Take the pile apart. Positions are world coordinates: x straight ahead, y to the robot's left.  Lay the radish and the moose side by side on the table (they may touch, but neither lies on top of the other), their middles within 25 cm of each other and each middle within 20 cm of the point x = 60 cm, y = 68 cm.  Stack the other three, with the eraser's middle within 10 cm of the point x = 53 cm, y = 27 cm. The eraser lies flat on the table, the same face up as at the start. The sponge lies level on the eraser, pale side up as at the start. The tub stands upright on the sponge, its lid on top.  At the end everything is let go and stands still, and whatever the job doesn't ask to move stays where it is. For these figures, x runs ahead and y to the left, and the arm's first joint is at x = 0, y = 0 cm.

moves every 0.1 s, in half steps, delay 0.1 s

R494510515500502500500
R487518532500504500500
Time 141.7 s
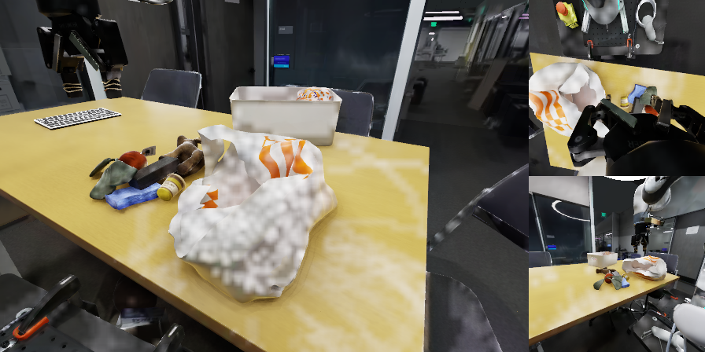C527 R433522359504600492408507539083e413429249

R474538568502512501500
R462554602504520500500
R449570634505532503500
R442582655505540503500
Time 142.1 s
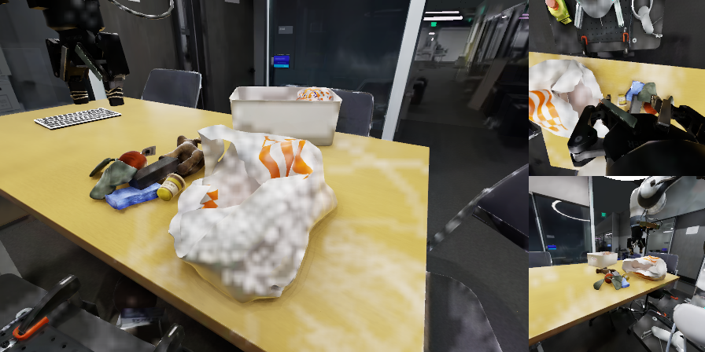C527 R430527367504600494410507544083e415427256

R442590667506544506500
R446592671506546506500
R451596667504544505500
R455600660505542503500
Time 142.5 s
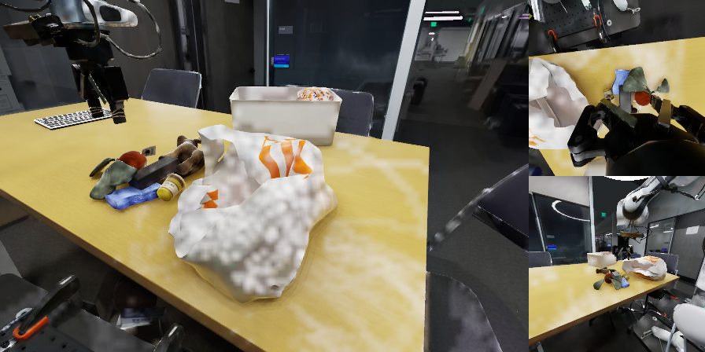C527 R421540387502600498421503561083e420426279

R463600633505538503500
R471598607505534503500
R481578572504524502500
R486558545502516501500
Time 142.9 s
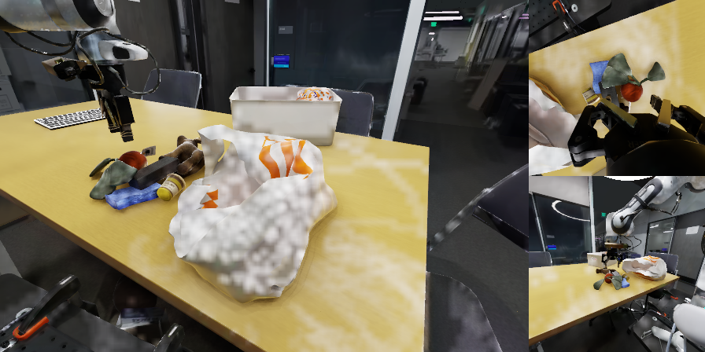C527 R416555404500600499433500574083e428431300

R491530529503510499500
R496508520504506497500
R499496518504504497500
R501492514
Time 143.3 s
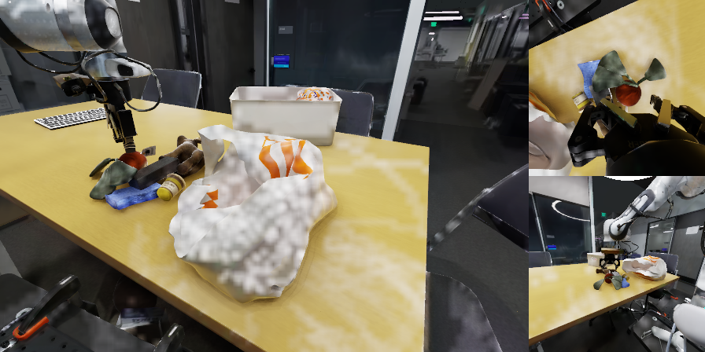C527 R414562407499600499436500577083e430434307

R500494512
R501496510
R501496507
R502498505
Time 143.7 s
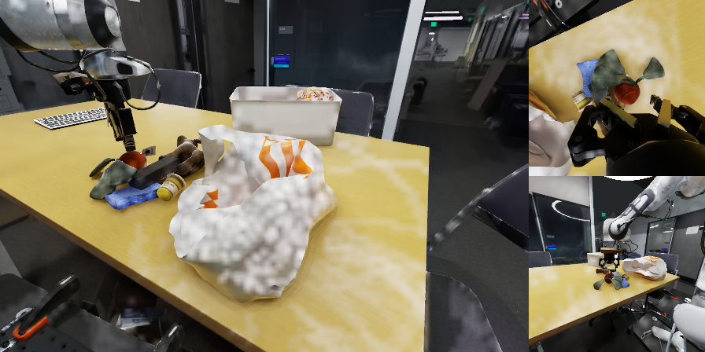C527 R414561408499600500437500577083e430434307

R503500504
hold
hold
hold
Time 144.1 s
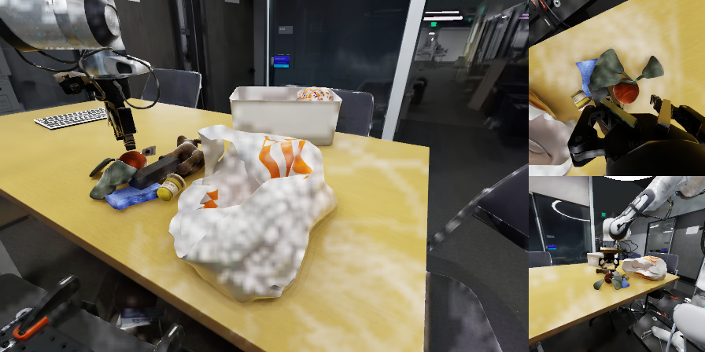C527 R414561409500600501437500578083e430434307

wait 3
R503514504
R505526507500502500500
R505546507
R502560505
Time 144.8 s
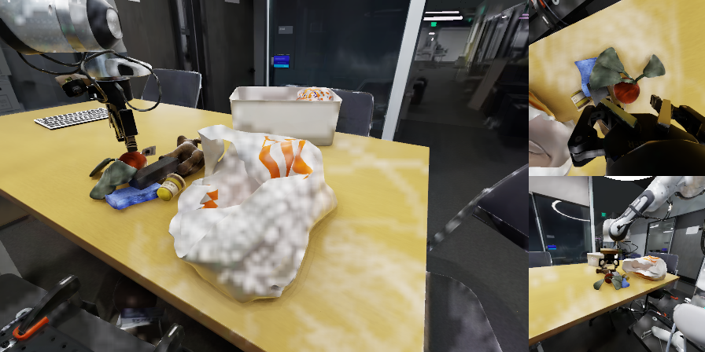C527 R415563409500600501437500578083e430435309

R498562504
R497558501
R497538501
R500518500
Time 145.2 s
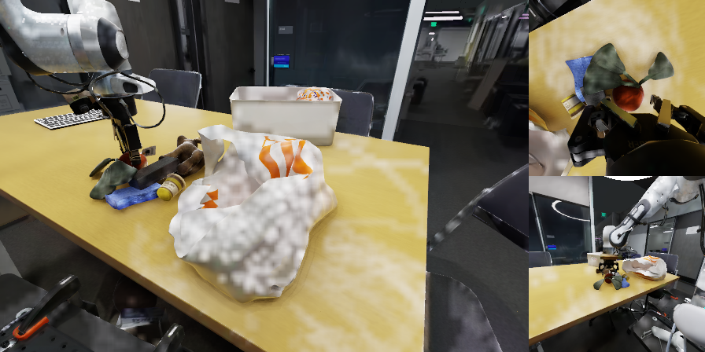C527 R415572409500600500437500578083e432437313

hold
R501494503
R501494503
R500494500
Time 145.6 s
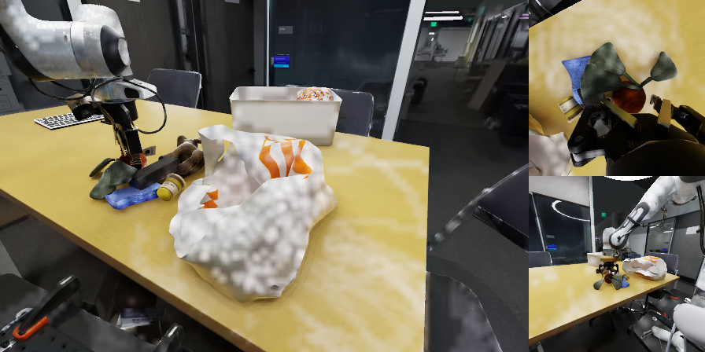C527 R415574410500600500438500578083e432439315

R501496498500500500460
R502496496500500500460
R502496496500500500460
R502496496500500500460
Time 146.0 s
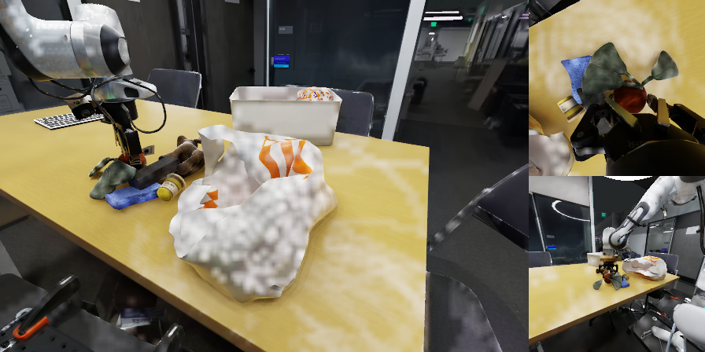C527 R415573410500600501438499578068e432439315

R502498496500500500460
R502498496500500500460
R502498496500500500460
R502498496
